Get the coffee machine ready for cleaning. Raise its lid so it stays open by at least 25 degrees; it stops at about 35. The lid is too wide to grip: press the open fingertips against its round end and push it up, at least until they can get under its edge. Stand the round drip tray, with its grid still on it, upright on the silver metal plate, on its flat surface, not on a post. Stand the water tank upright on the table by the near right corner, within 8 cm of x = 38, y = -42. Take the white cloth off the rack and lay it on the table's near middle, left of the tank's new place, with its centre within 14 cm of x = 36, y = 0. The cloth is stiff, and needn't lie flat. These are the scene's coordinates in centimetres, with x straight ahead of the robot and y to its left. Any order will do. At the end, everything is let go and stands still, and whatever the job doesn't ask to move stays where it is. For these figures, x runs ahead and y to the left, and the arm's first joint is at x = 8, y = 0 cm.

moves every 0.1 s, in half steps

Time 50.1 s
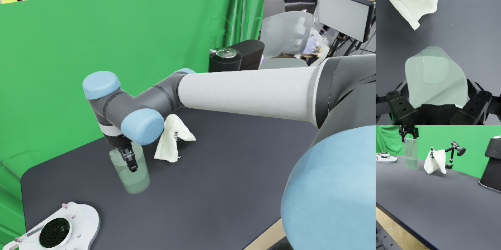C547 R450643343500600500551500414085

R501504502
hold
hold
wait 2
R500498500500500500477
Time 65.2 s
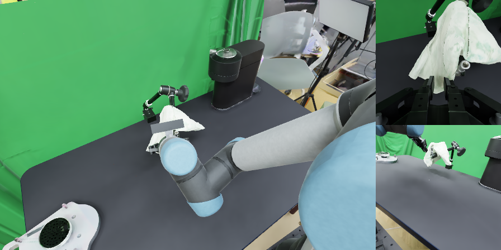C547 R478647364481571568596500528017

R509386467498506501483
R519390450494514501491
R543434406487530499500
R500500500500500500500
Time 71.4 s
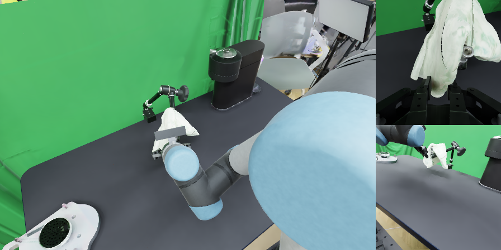C547 R479654365481571567596500528023

R488396483
R493388485
R509384472498506501490
R521388453496512500490
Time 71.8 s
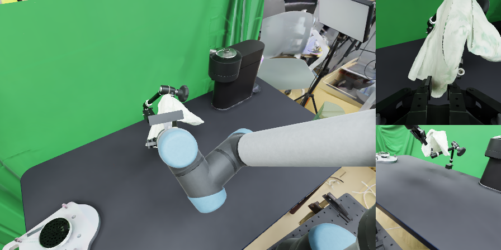C547 R479635360482572567596500526022

R544432412487530499490
R559470382482544499490
R583514373478556499490
R597528389478558499490
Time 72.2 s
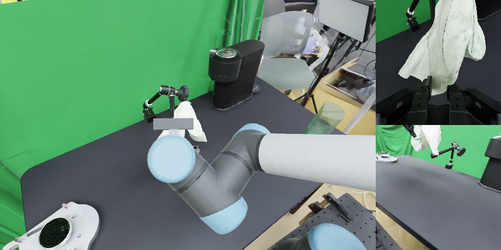C547 R490629341500579561600501499021

R611550429478556501490
R613562458480554505490
R617572487483550506490
R616574494483550506490
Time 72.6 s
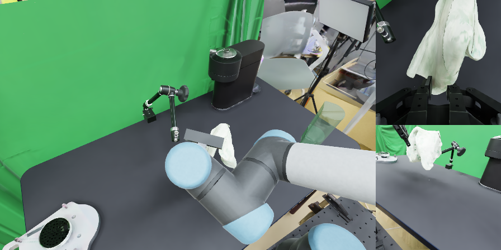C547 R510639334516586549594501467021

R613572498485546505490
R608572498485546505490
R578574498489532505490
R548576498493522503490
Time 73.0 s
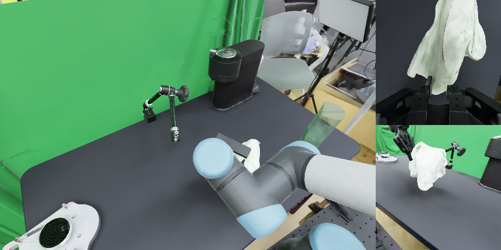C547 R527651334525589538583500444021

R516572497496508502490
R507566497
R502550495
R502540495
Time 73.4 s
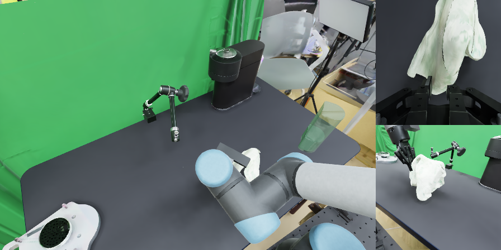C547 R529661334525590537582500442021

R500522496498500501527
R501514497498500501527
R501506497498500501527
R500506496497500499519
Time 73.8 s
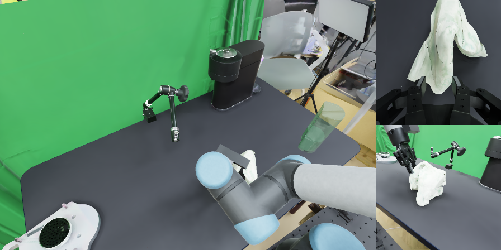C547 R529662334525590536582500442045

R500506496497500499507
R500506496
hold
hold
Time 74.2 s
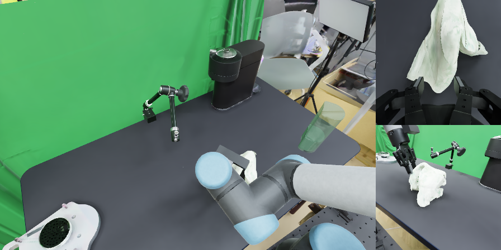C547 R529663334526590536582500442049

hold
R498484495500500500537
R494466492500500500537
R487428486501500502536
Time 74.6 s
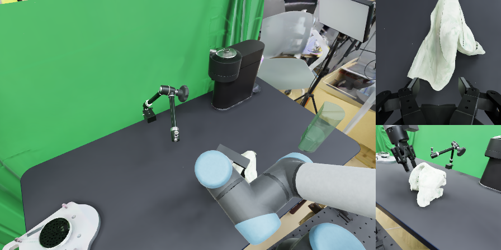C547 R528660333526590535582499442068

R485404485500500500523
R483384516501500502511
R486384548
R493390597
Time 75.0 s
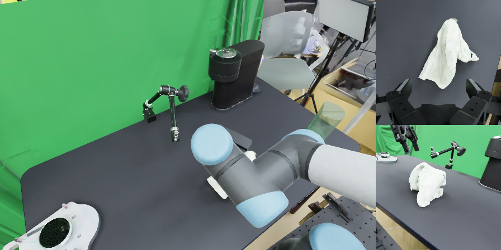C547 R526641337525590535582500442085

R497398620
R499412645505502496500
R499422649509504491500
R498440657515510485500
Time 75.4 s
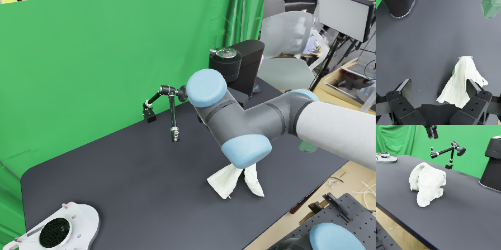C547 R525626361528588538581499441085

R496452662520514480500
R494468667526518475500
R495476669531518471500
R495482669533520470500
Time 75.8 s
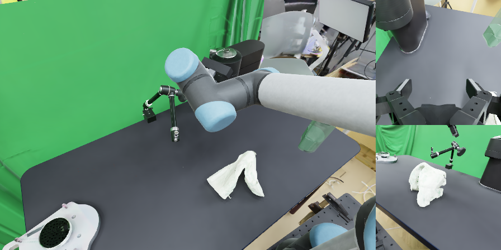C547 R524621387543578546575498434085

R494482667532520468500
R491482666533522470500
R491484666532522468500
R486498651528518474500
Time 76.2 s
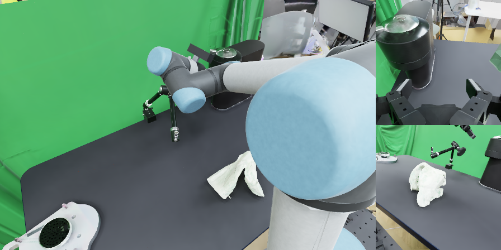C547 R523618417562558552565498424085

R483512634521516478500
R480530612513512485500
R478540602510512489500
R481538574507508492500
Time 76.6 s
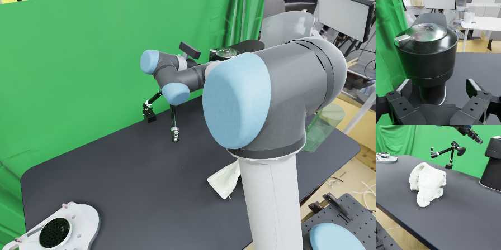C547 R519623440573545552558500418085

R483530556506506493500
R494514525
R497506512
hold
